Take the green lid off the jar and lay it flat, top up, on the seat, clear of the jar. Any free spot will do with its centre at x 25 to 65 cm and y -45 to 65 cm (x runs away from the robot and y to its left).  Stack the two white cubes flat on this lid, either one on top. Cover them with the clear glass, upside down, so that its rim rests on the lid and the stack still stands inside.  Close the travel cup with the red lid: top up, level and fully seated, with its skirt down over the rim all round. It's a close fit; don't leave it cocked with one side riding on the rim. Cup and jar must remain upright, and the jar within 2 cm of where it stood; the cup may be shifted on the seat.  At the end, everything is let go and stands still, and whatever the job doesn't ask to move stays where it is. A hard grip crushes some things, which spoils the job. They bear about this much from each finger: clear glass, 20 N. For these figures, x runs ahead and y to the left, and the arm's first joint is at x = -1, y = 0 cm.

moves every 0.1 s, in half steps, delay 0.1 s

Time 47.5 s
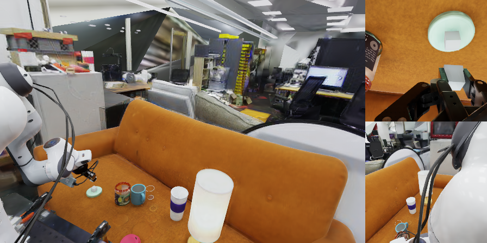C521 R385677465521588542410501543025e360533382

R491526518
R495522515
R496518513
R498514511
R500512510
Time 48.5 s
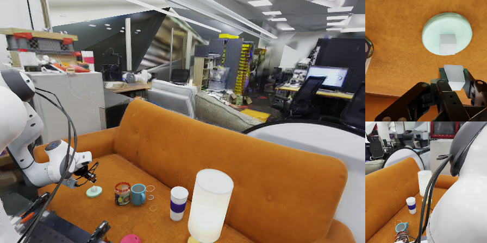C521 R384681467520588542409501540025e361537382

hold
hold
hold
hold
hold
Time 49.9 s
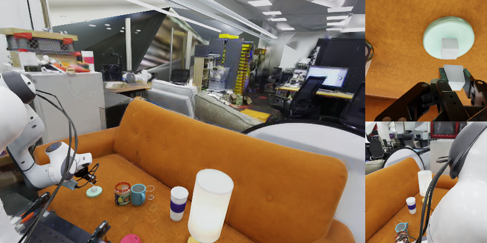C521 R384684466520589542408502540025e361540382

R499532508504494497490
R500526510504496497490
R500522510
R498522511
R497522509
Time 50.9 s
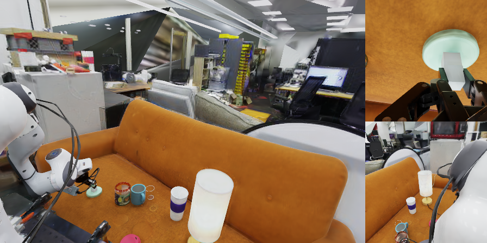C521 R383691466520588543407503537025e361548381

R501502506502500500520
R501502504502500500520
R500502502502500500512
R502502502
hold
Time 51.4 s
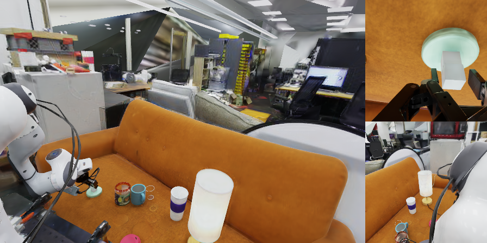C521 R383691467520588543407503536045e361548381

hold
hold
hold
hold
hold
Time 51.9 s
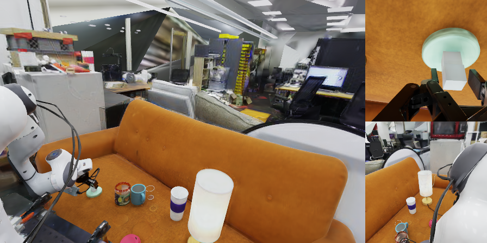C521 R384691467520588544407503537045e361548381

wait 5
R500474498
R500450498
R513428494498504500500
R524412488494508501500
R546412484492512501500
R563416478490516502500
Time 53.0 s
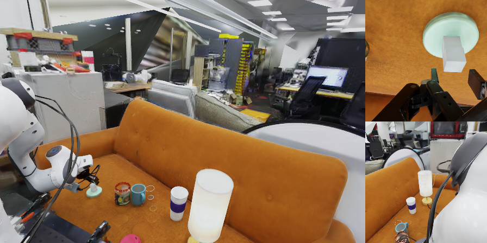C521 R385684469521586546408502539045e361543382

R579430476488518502500
R587440474488518502500
R585450475487518504500
R586458479487518504527
R584464481487518506527
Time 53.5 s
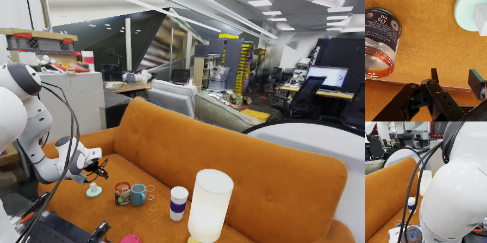C521 R401674468526587542413502549047e366532386

R578470484487518506523
R579476486487520506514
R579482486487520508500
R579484488487520508500
R583490489489522508500
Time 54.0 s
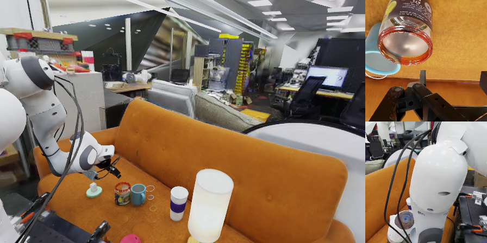C521 R419670468530588536421503561072e375527390

R584494491489522508500
R581496496489524508500
R581502498491526508500
R583504497494528509500
R581508498494530509500
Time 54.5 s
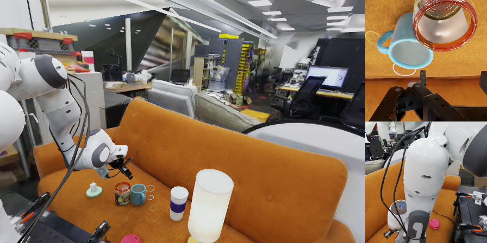C521 R437670466533590528430504571072e384526392

R584514495494534509500
R587518497496536509500
R583520497497536507500
R555520500497526507500
R543528500497522505500
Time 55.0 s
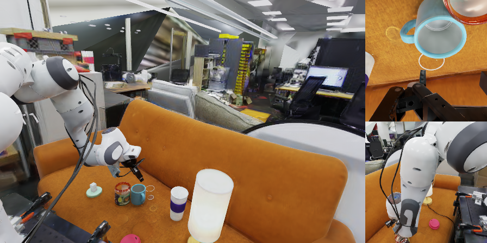C521 R453671465535592519444504583072e392528394

R533534502499520506500
R531536503499518504500
R531534503499516504500
R529530503499514504500
R521522504499512504500
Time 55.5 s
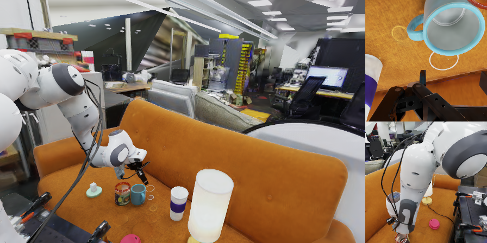C521 R460675464535592515452504588072e396532394

R515520505499510504500
R509520506499508504500
R505522505498506502500
R505524505498506502500
R505524503498506502500
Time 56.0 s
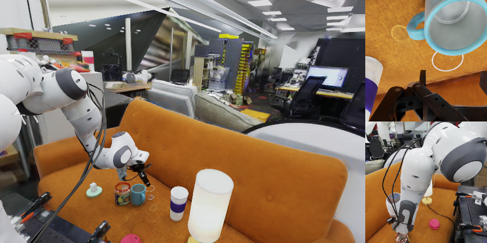C521 R462678464535593515454504589072e398536394

R505520503498506502500
R505514503498506502500
R505508503499506504500
R502504502499506504500
R502504502499506504500
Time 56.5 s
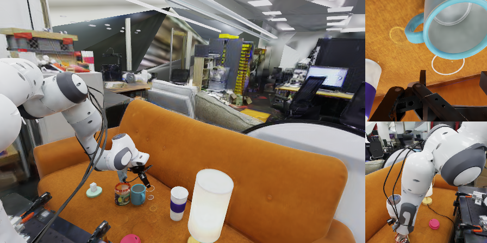C521 R463680465535592515454504589072e398539394

R500504500499504504500
hold
hold
R498504500
hold
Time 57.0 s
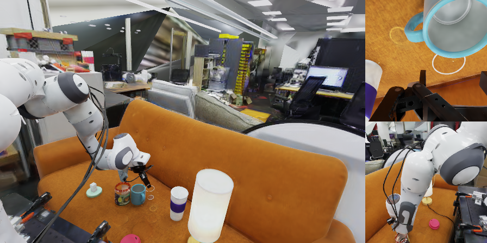C521 R464681465534593514456503590072e399539394

hold
hold
hold
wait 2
R509518503499500496500
R515532505499500494500
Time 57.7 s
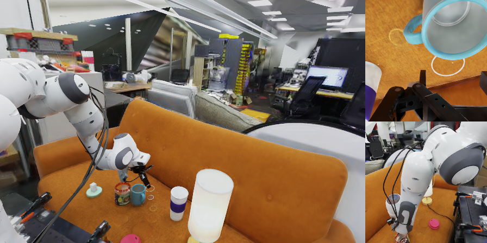C521 R463681465534593513456503590072e400539394

R519542507499500492500
R522544508501500492500
R520540511501498492500
R518532511501498492500
R514524512501498492500
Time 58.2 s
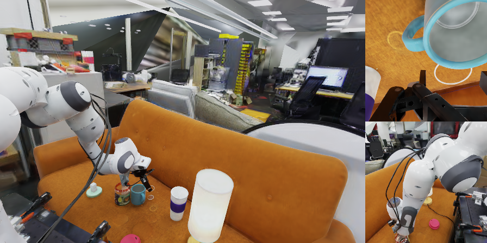C521 R465688465536593513457504590072e400546393

R512518512501498494500
R512516512
R510516510
R512516508
R509512506
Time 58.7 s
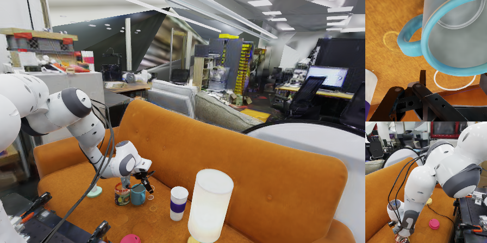C521 R467692466537592513456505590072e401551392

R509506506e510510498
R507502507e508506499
R505500505
R503498504
R501500504
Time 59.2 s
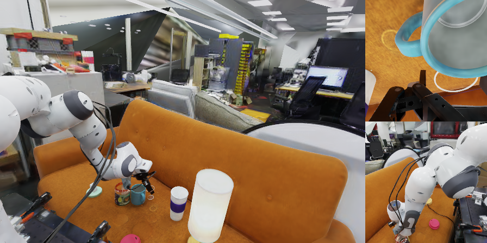C521 R468693466538592513456505590072e403553392

R500500502500500498483
R500500502500500498483
R502500500500500498486
hold
hold
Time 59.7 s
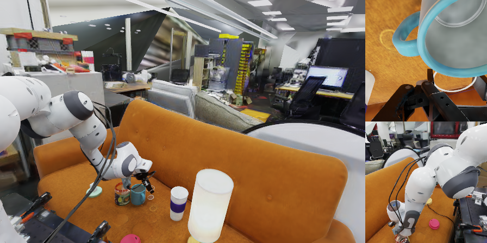C521 R468693467538592513456505590055e403553392

hold
hold
hold
hold
hold
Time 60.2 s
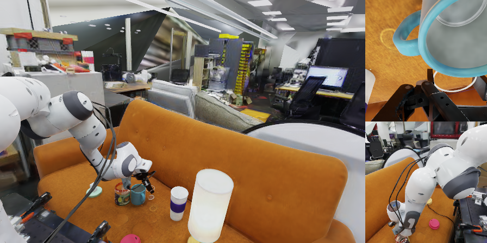C521 R468693467539591513456506590055e402553392

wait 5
R504478501
R511456504
R519436505497502505500
R522422500494502509500
R535406480488504524500
R544396462482506538500
R540394440479508551500
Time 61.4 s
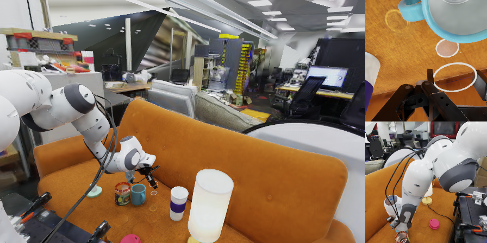C521 R474684467537593510459506591055e406545393

R530390430479508555500
R502398422483506554500
R477412417487504551500
R450434412488504547500
R433448408490506546500
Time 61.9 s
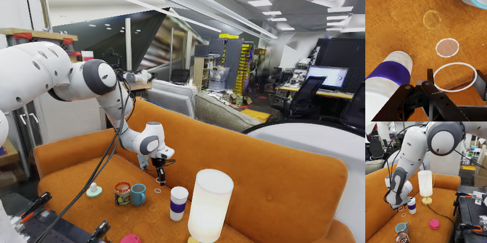C521 R483669455509600496466507594055e426524391

R419464411492506546500e556414463
R414472416494508546500
R411480424496512545500
R410484431496514545500
R408490439498514545500
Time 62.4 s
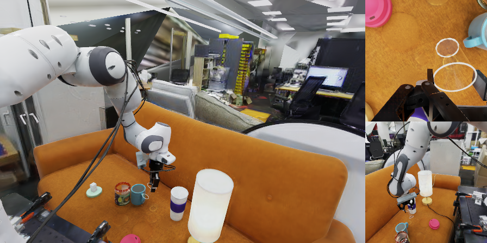C521 R471667439483598487472507596055e435514386

R407496448500516545500
R407502456502518544500
R409506459502520544500
R411514467504520544500
R413524471506522544500
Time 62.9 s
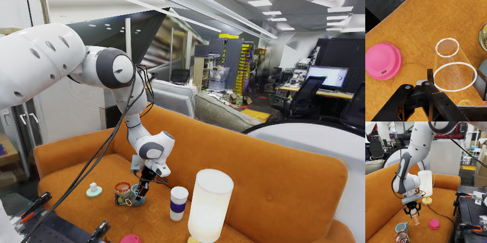C521 R454670427456589486482507598055e443513382

R415534479508524543500
R416540483508528543500
R419546488510530543500
R424550495512532543500
R430558505514534542500
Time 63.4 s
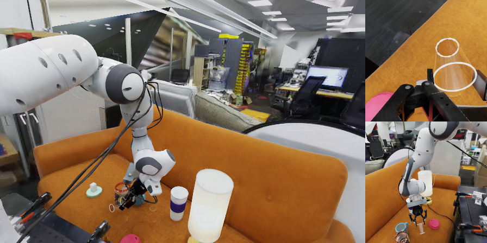C521 R438676419433574493496506600055e451521378

R439562513516536542500
R461548519514530530500
R476550525515528526500
R487546531514526522500
R492544532516524520500
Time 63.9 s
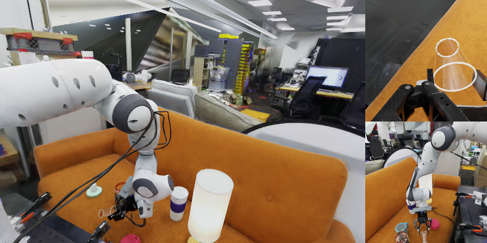C521 R427687416419559507513506599055e459536372

R495542531515522516500
R499536529514520512500
R503530528512514508500
R505524528511510506500
R507520527511508502500
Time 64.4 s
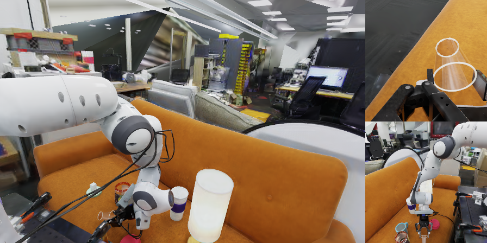C521 R425694417416551515521505598055e461547368

R507518525510508500500
R506518523510506500500
R506518521508506501500e489524504
R506514521508506501500e489520504
R507510519508504501500
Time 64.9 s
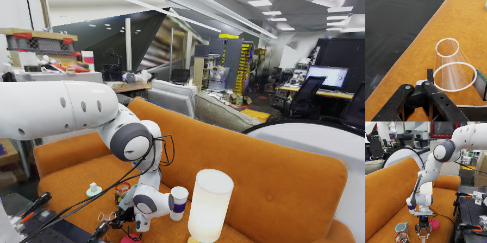C521 R425697418415550517522504597055e460551368

R507506515508502499500
R509504515508502499500
R508502513508504499500
R508502513508504499500
R506502509506502499500
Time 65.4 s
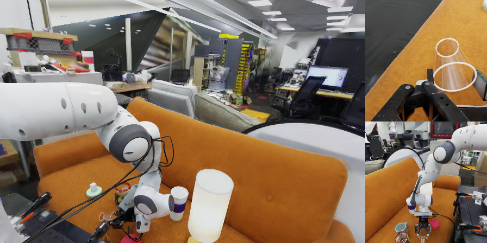C521 R425698419415550519523503597055e459553368

R503502506
hold
hold
hold
hold
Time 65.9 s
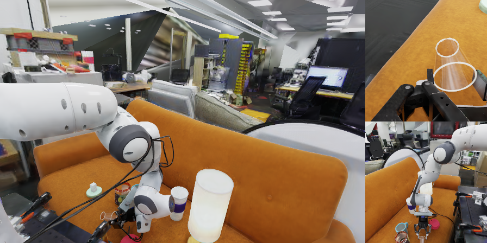C521 R426698420416550520524500597055e459553369

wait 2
R498500498496500487508
R496502501493500475508
R494502499491500459506
R487492496487498451500
R485482495484498446500
R484474491484496446500
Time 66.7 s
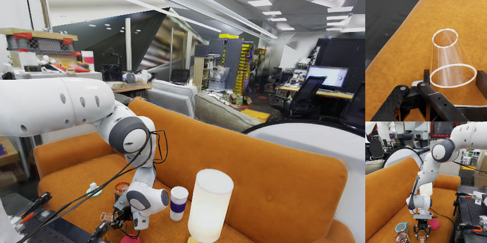C521 R426702422427565520525500597063e455548373

R487472486484496446500
R489472484484498446500
R491474481484498446500
R493476483484500446500
R493476485484500446500
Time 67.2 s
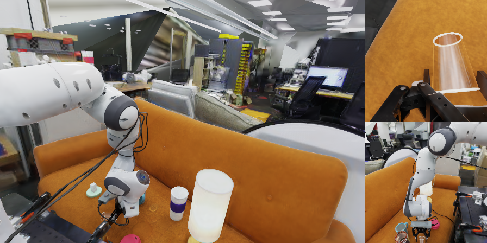C521 R424703422453587512524499597063e444538383

R494476491484502446500
R493476493484502446500
R495476495484504446500
R497478496486504444500
R500478498486504444500
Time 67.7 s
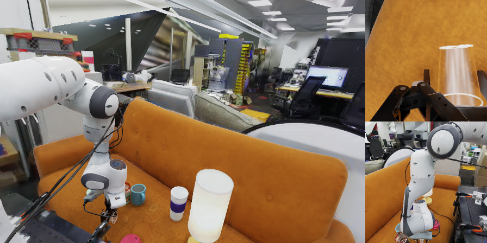C521 R423703421483599503523501597063e421536391

R500478500488502443500
R498478502490502443500
R496484499490502443500
R499492492488504443500
R506500489487502441500
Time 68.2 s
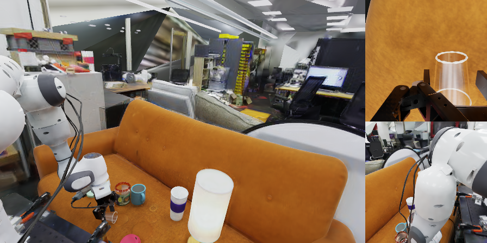C521 R420700423516599495523501597063e377539389

R516504489487502441500
R523508490492500457500e419574421
R527512493497500472500e471548461
R529514493500502488500
R528510495499506496500
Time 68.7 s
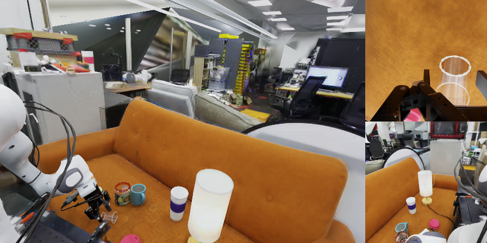C521 R419699422543590491522500598063e350552371

R520504498
R510504498
R501504496
R495504495
R490504492
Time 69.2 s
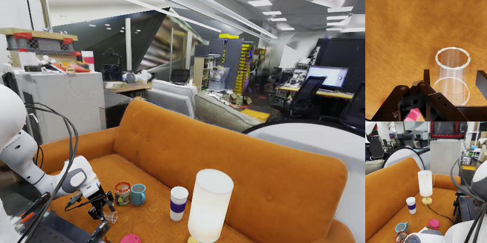C521 R423700422544589489524500597063e352553373

R491502494
R493498495
R498496498
R500494500
R502494500
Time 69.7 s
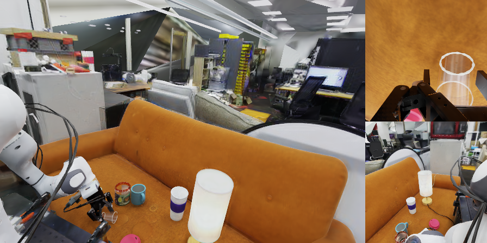C521 R421701422543589489524500597063e352553373

R502496498
R504496497
R501498496
R502498498
hold
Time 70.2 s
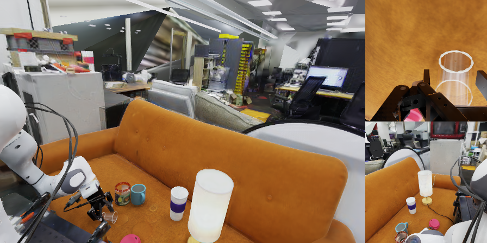C521 R422700421543589489525500597063e352552373

hold
hold
R503504504499486506500
R507508505500476512500
R507508503500478512500
R506504501499486508500
